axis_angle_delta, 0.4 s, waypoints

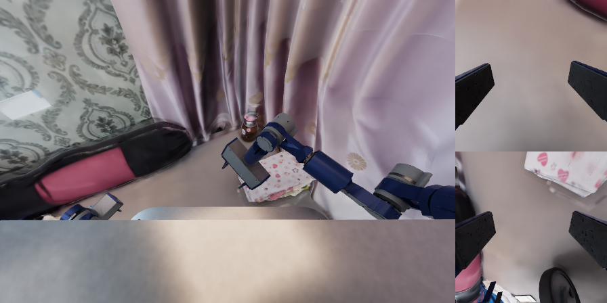R 442 -18 173, 14 24 -96, -71 -65 -27, 85. L 305 444 92, 19 24 -95, 80 -60 1, 84. Base. Camera 118 0 901, 50 1 -86, 0 -100 -1

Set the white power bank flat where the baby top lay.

right position: 0.0 0.0 0.0; rotation: -0.96 -0.24 -0.12 0.9; gripper: 8.6
left position: 0.1 0.0 0.1; rotation: -0.69 -0.33 -0.65 0.2; gripper: 8.5
base: -0.6 0.3 2.2
